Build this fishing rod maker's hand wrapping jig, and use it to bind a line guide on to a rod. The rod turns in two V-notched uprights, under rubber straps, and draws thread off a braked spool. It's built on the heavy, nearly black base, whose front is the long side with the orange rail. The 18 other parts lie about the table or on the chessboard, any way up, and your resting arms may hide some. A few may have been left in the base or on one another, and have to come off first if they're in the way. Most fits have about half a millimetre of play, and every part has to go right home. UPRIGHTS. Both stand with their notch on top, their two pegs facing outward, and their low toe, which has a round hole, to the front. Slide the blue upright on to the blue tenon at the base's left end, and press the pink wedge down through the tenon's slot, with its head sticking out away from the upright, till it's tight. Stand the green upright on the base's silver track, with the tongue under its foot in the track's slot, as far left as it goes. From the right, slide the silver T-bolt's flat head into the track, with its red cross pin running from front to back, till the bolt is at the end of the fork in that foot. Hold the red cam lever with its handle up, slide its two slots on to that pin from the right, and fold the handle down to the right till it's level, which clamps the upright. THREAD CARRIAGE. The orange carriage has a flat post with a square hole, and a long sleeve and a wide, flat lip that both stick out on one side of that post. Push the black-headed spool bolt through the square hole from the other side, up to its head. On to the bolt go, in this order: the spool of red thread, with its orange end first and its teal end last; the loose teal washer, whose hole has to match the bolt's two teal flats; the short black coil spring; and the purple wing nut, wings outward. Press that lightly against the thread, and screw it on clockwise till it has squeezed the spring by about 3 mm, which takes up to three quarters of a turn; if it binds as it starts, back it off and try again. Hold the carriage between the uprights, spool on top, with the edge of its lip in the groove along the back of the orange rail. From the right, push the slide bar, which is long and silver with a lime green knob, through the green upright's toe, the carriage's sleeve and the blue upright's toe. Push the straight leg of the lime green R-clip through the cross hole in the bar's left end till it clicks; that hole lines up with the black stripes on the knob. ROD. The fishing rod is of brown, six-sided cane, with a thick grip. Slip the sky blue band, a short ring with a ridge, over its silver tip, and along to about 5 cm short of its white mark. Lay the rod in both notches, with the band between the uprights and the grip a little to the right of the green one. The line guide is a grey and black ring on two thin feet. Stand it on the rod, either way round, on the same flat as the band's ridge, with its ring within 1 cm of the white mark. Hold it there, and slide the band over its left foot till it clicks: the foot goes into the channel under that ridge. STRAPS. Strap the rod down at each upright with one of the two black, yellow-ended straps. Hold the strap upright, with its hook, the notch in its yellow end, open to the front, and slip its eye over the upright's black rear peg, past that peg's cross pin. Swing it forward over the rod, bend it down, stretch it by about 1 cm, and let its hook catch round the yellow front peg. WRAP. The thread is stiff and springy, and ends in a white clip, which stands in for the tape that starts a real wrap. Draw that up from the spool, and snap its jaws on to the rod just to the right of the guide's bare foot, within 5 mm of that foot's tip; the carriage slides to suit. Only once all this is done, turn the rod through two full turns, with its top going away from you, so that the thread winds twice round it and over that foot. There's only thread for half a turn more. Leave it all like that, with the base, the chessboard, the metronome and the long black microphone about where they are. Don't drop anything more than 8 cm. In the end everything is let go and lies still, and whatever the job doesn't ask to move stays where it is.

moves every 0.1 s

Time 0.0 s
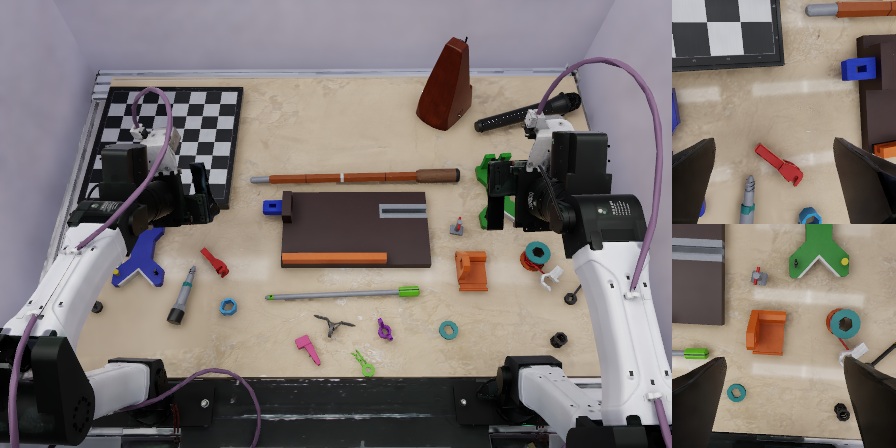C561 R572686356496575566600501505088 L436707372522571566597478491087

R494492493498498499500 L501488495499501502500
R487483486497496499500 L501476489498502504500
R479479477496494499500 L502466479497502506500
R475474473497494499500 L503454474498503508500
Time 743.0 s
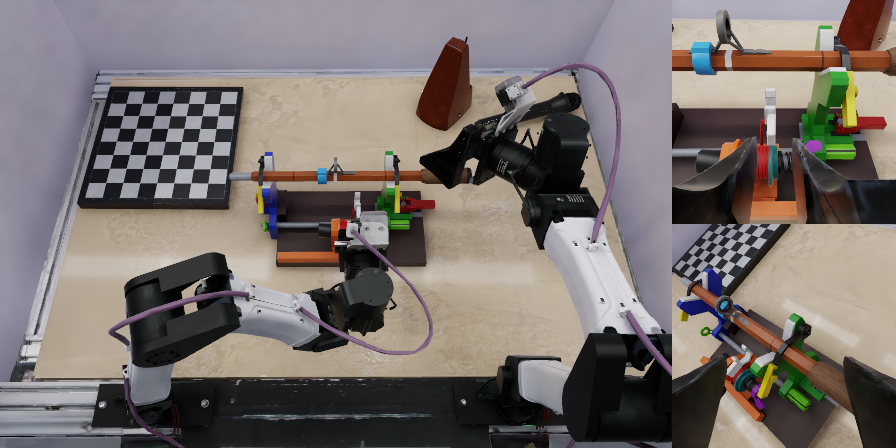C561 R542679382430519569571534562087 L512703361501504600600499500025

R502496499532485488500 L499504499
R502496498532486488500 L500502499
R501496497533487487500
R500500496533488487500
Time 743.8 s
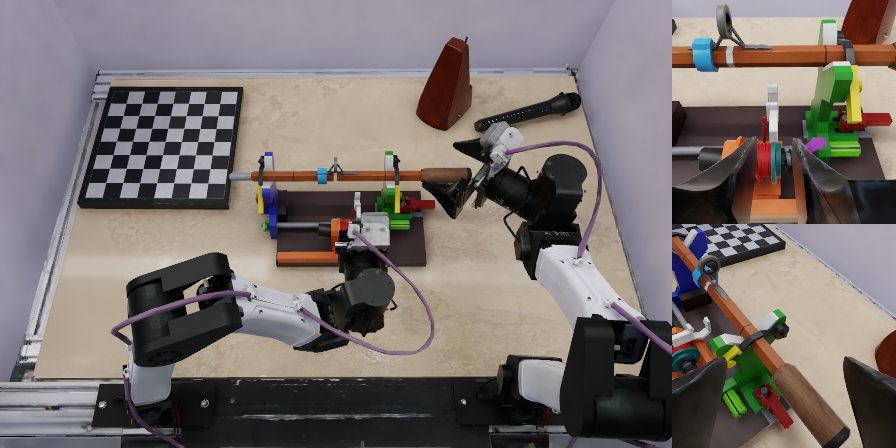C561 R542686380422503562561484578087 L511704361500504600600500500025

R494512491530491487500
R494507493526493489500
R494503494522494492500
R493501494518494493500
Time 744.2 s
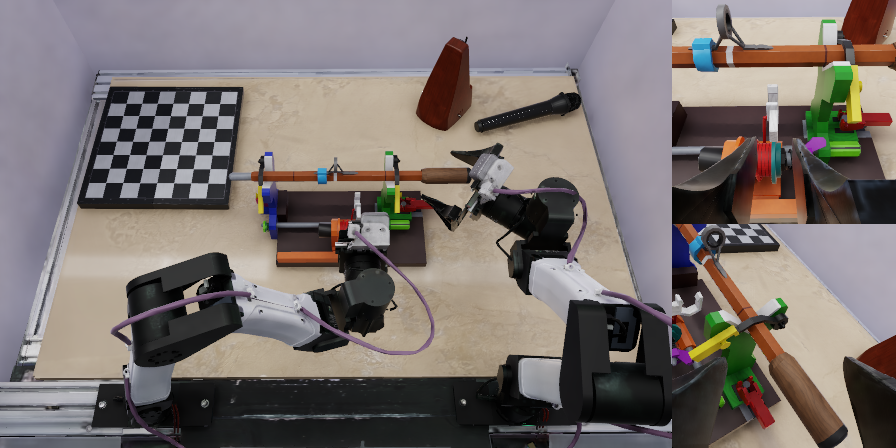C561 R542691378420498560557464574087 L511704361500504600600500500025

R492503494514494495500
R492504494511495495500
R493505494509495496500
R494506494508496496500
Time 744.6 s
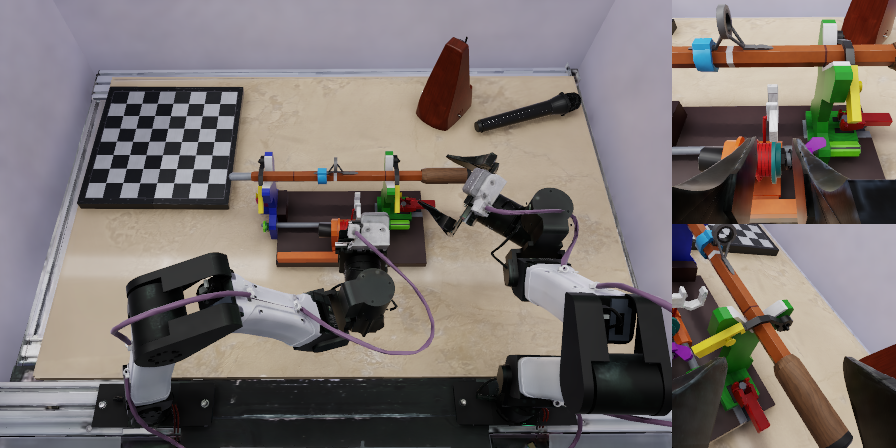C561 R541693377419496558554456572087 L511704361500504600600500500025

R494507495508496497500
R494507495506496497500
R495504496505496497500
R497500498505497498500
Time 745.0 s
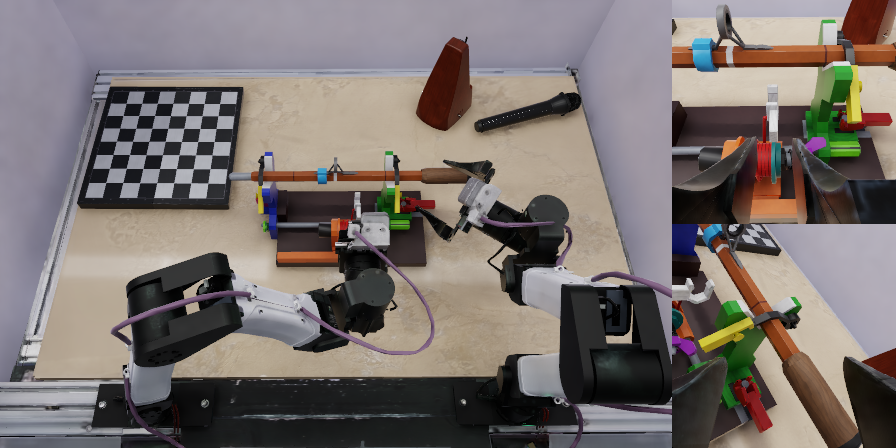C561 R540695376418496557552452571087 L511704361500504600600500500025

R497499498504497498500
R497500498503497499500
R497502498501497499500
R498502498501497499500
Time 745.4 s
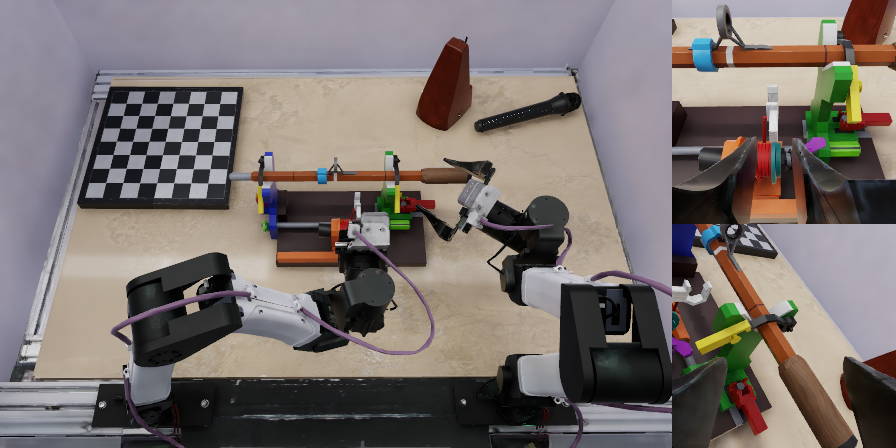C561 R540694376418494557551450569087 L511704361500504600600500500025

R498502498
R498501498
hold
hold
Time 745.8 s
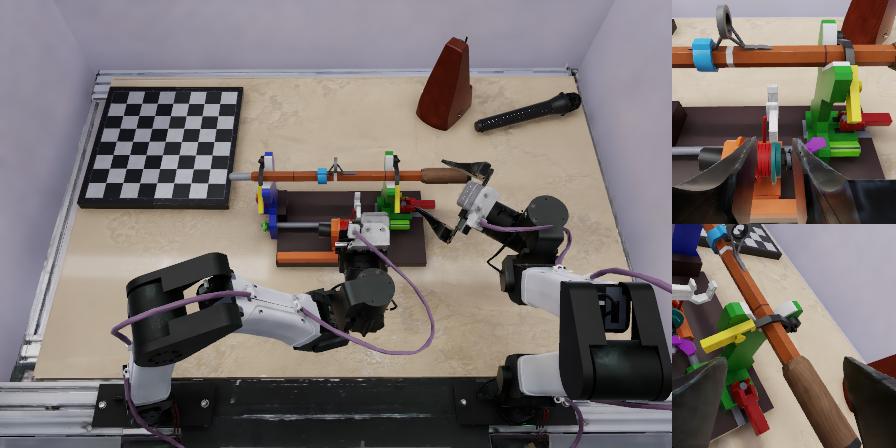C561 R539695376417495555550449570087 L511704361500504600600500500025

hold
hold
hold
L500503506499501500500
L500505511
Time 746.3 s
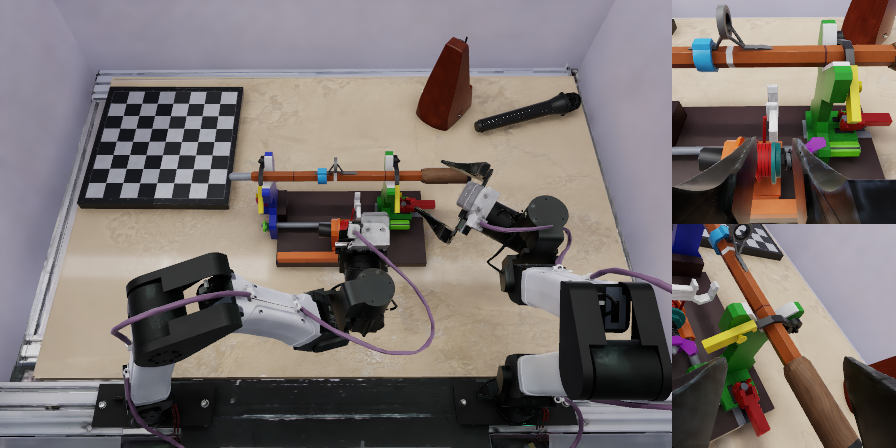C561 R539695375416495555549449571087 L511704361500504600600501500025

L501507514498502499500
L500508515
L500511514
L501512511
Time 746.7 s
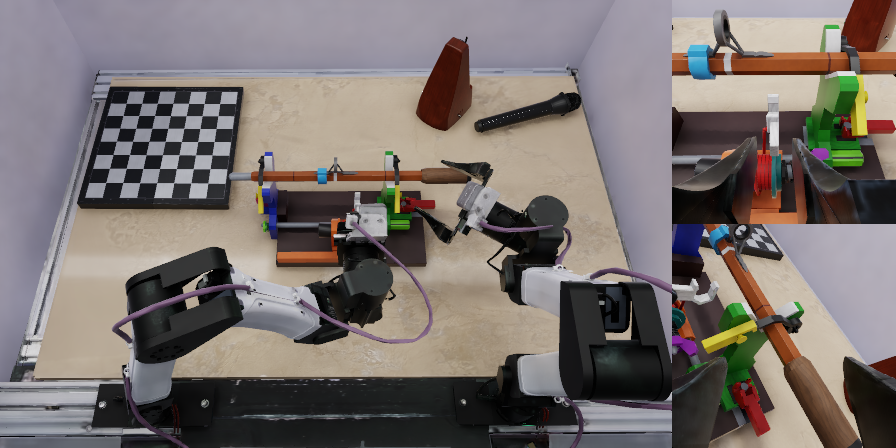C561 R539695375416495555549449571087 L511705365501505600600500499025

L501512510
L501510511
L501508511
L501505509
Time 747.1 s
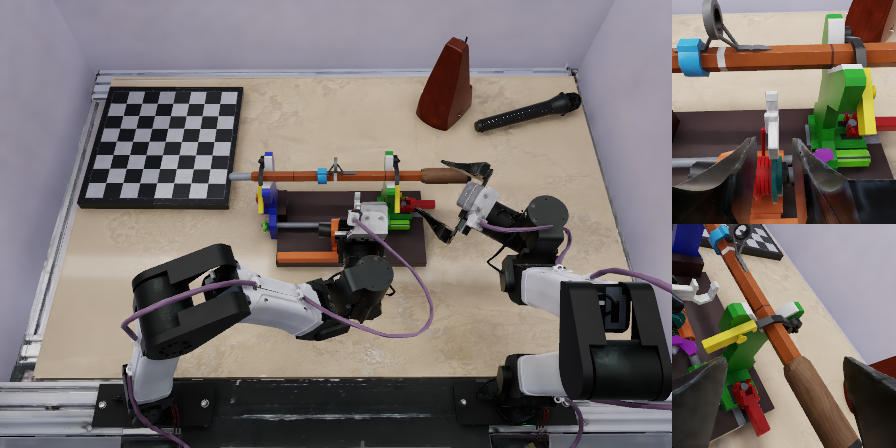C561 R539695375416495555549449571087 L511707367501506600600502499025

L501503506
L501502504
L501501504
L500501504
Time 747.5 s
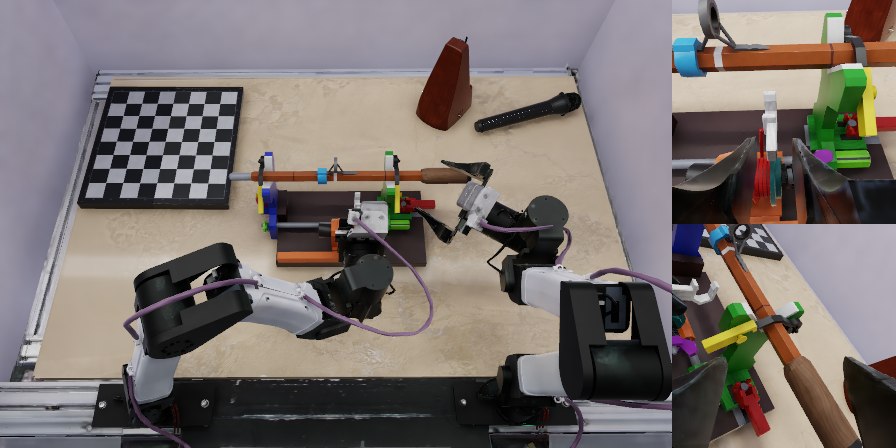C561 R539695375416495555549449571087 L511708368502506600600501498025

L500501504
L500501503
hold
hold
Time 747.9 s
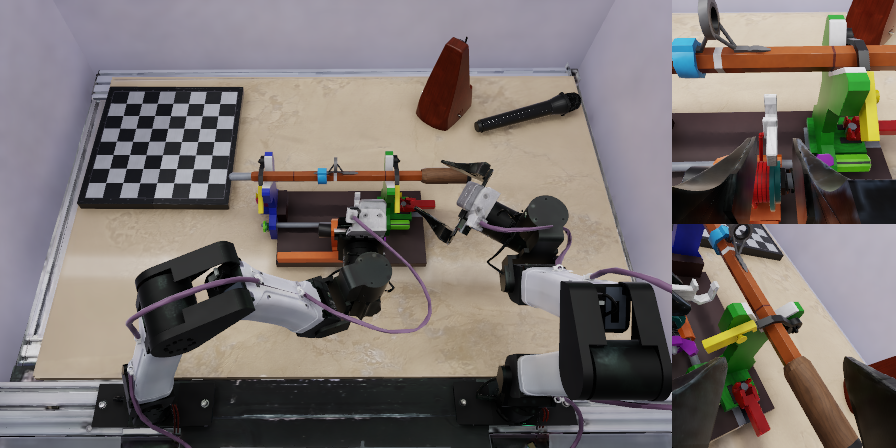C561 R539695375416495555549449571087 L511708369501506600600500499025

hold
L500500499500500500474
L500500499500500501474
L500500499500500501485
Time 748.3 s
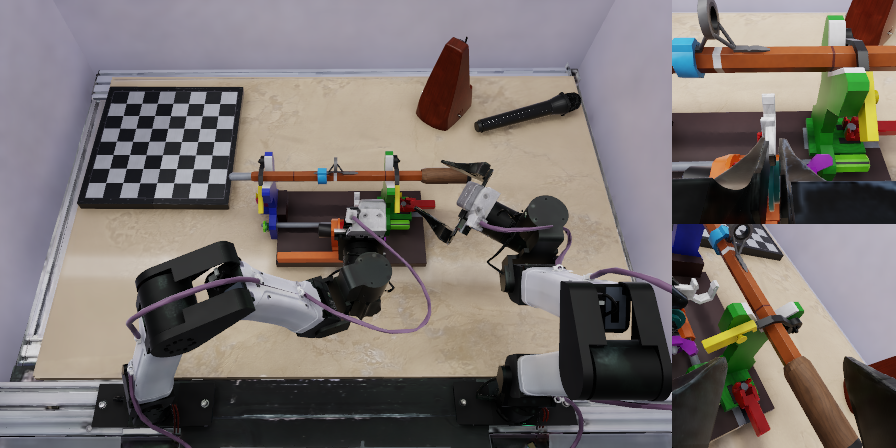C561 R539695375416495555549449571087 L511708369501506600600499499006

L500500499500500501494
L500500499500500501494
L500500500500500501494
L500500500
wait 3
L501499502495500501494
L501498505491500500494
L501498507487500500494
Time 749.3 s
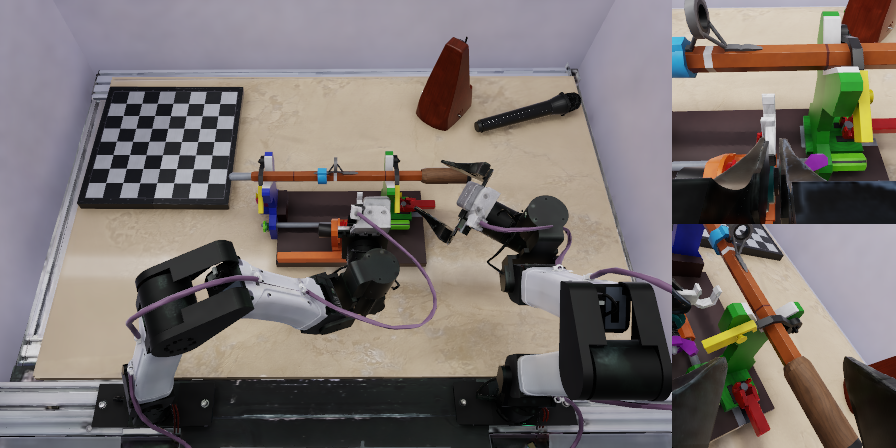C561 R539695375416495555549449571087 L513709370501510600600501499006

L498496508485501500494
L496494508484501499494
L496494506484501499494
L497494505483501499494
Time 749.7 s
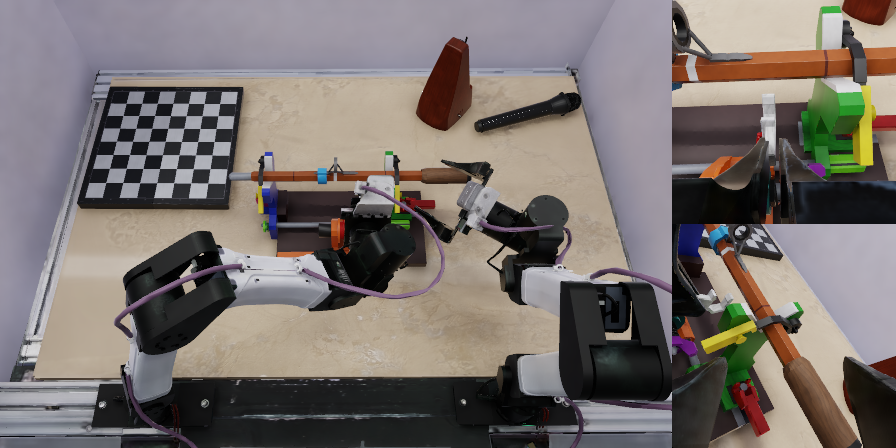C561 R539695375416495555549449570087 L514709373502524597600502497006

L497493504483501498494
L496491504484500498494
L495491504484500497494
L496490504485499497494
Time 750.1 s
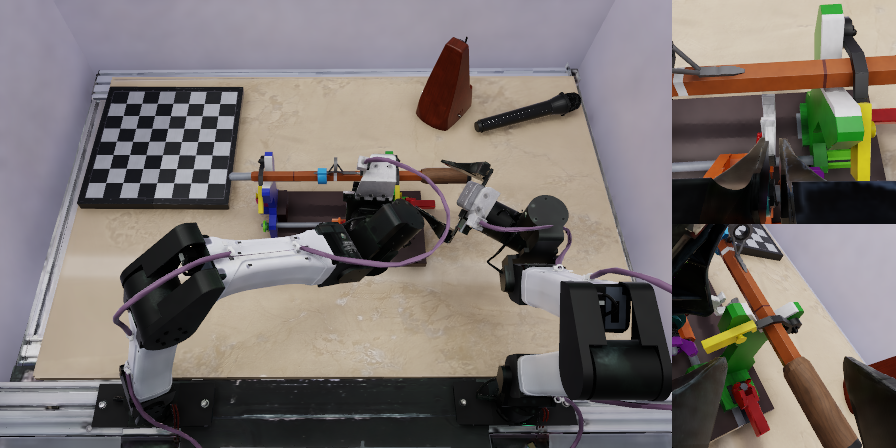C561 R539695375416495555549449571087 L515708376503540592600503496006

L497491505485499497494
L497493503489499498494
L496495501492499499494
L495497500495498500494
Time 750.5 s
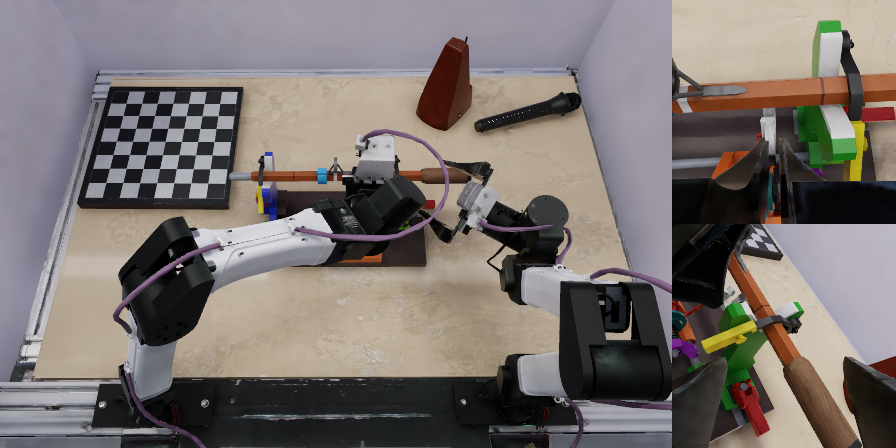C561 R539695375416495555549449571087 L515705377504549587600501495006

L496496501497498499494
L496497502
L496498502
L496497502500497498494
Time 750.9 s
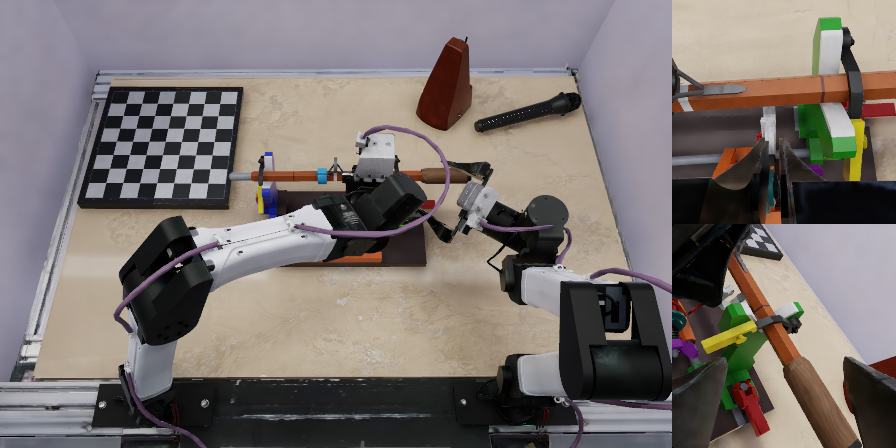C561 R539695375416495555549449571087 L515705377504551586600501495006

L496497502501497498494
L497497502
L497497502
L497497501
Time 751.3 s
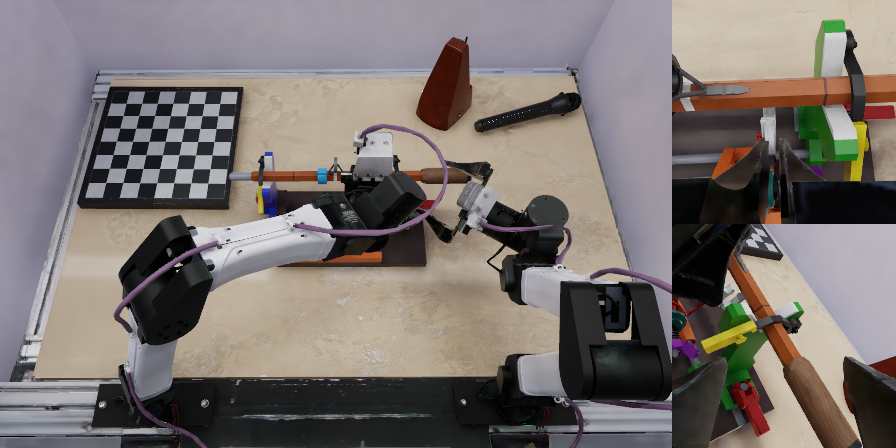C561 R539695375416495555549449571087 L514705377503551586600500496006

L498497501
L498497501
L498498501
L498498501
L498498501
L498498501
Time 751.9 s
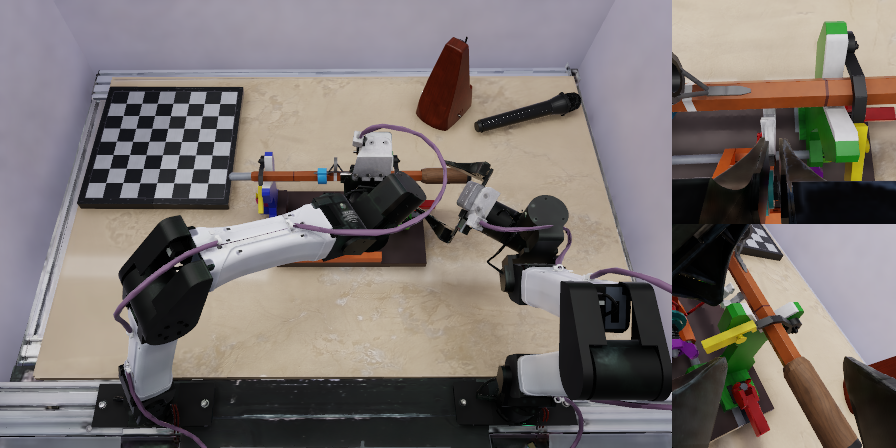C561 R539695375416495555549449571087 L514705377503551586600499497006

L499498500
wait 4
L499496502501501501494
L499493504
L498491506502501501494
L498488508503501501494
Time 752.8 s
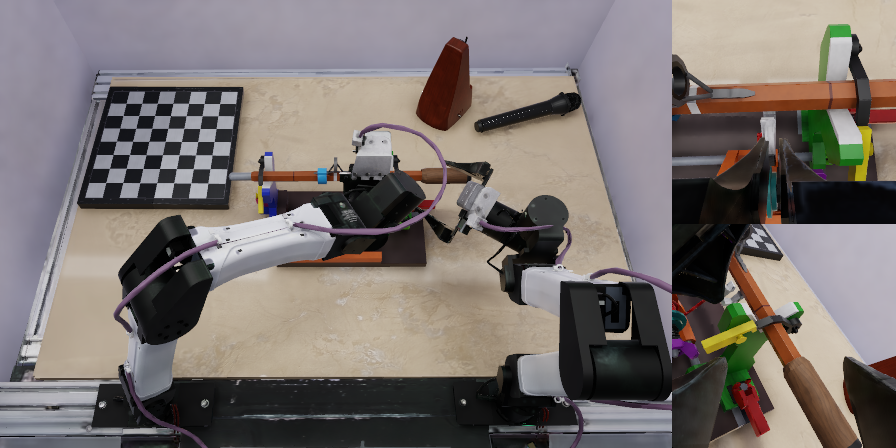C561 R539695375416495555549449571087 L514705377502551586600500497006

L500488507
L501488505
L502488504
L503488504503500499494
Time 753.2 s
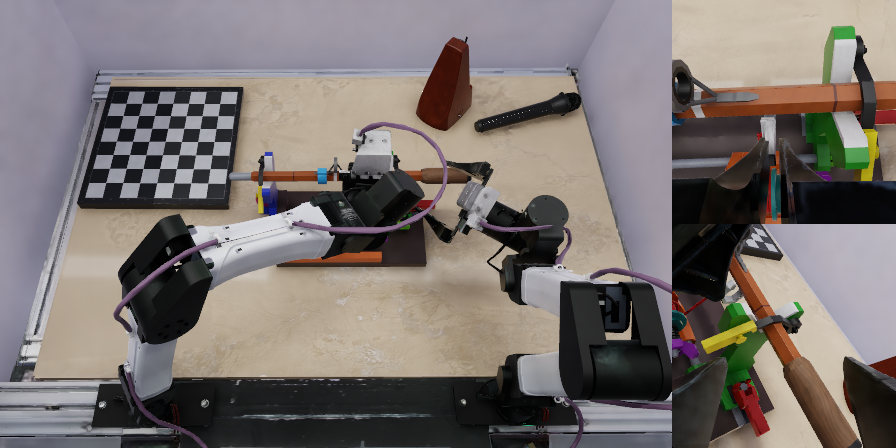C561 R539695375416495555549449571087 L513705378502551586600502497006

L503488504503500499494
L503488504503500498494
L503489504
L503490504
L503490503
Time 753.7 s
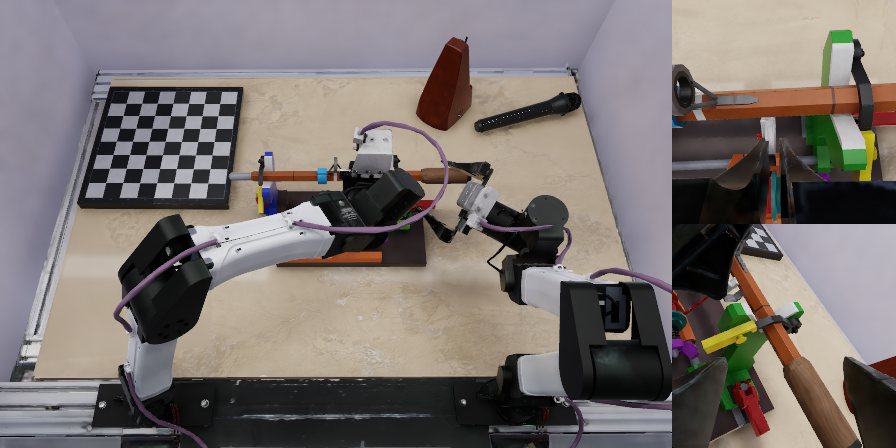C561 R539695375416495555549449571087 L513704378502550586600503496006

L502492503
L502492503
L502493502
L501495502
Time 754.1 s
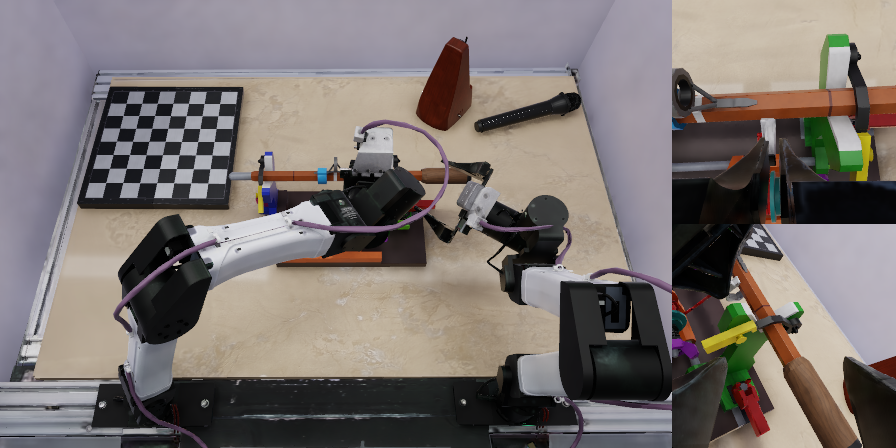C561 R539695375416495555549449571087 L513704379502550587600503496006

L501495502
L501495502
L501495502
L501495501
L501496501
L501496501
L500496501
L500496501
L500497501
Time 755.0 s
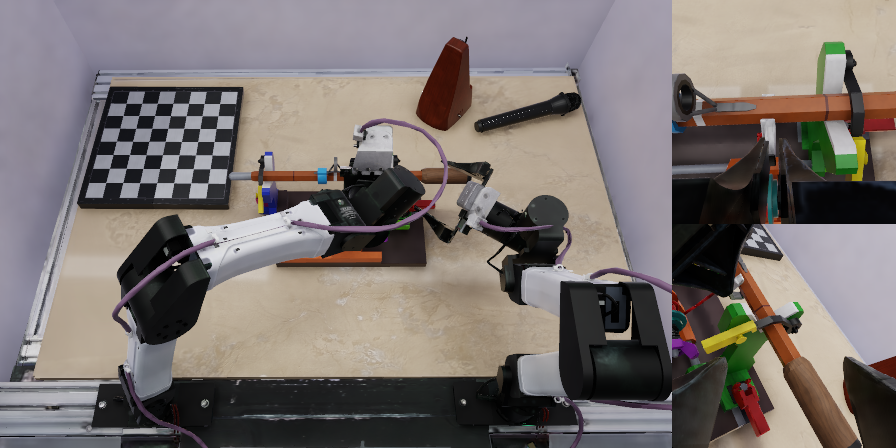C561 R539695375416495555549449571087 L514702379503548588600500497006

hold
L499504498
L499504498
L499504497
L500502499497501502494
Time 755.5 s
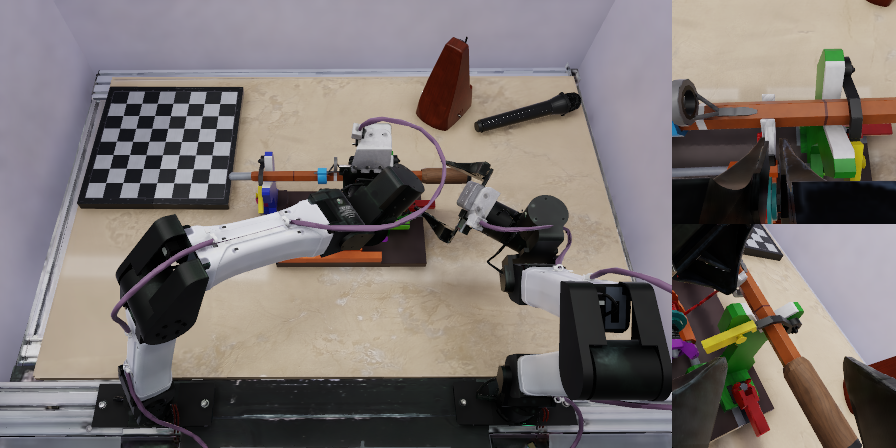C561 R539695375416495555549449571087 L514701380503548588600500497006

L500499501497501501494
L500496503496501501494
L501496503496501501494
L501498502496501501494
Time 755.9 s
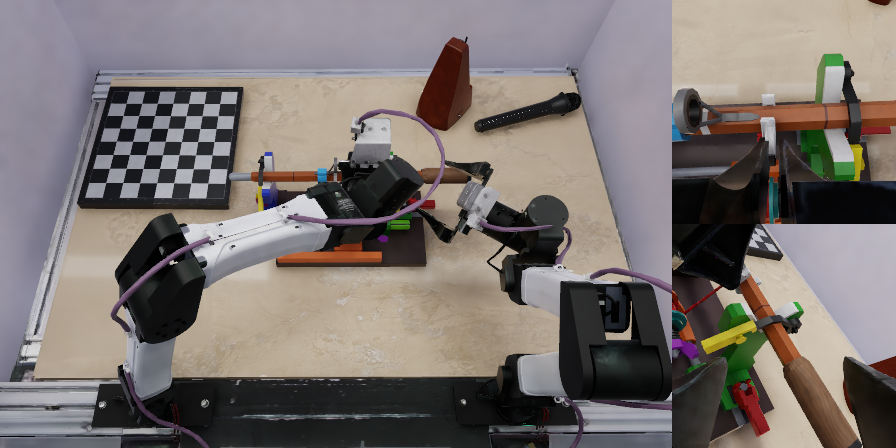C561 R539695375416495555549449571087 L513700380504550586600500496006

L502499502
L502499502
L502499502
L502499503
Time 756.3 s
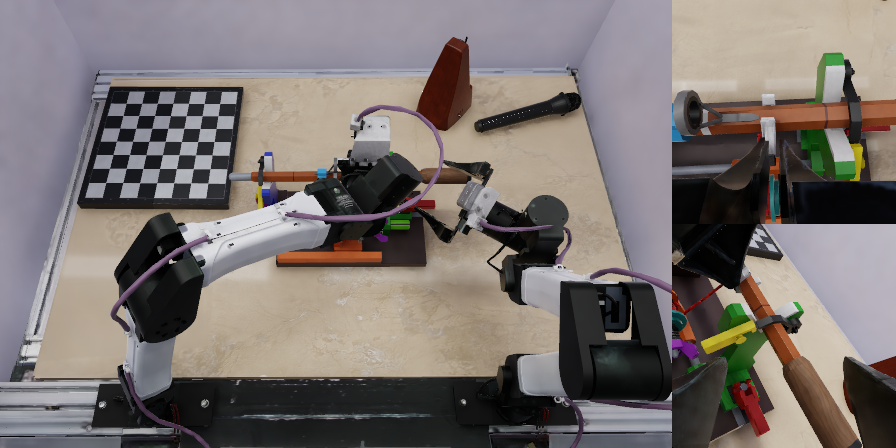C561 R539695375416495555549449571087 L513700380504552585600499496006

L502499503
L502499502
L502499502
L502499502
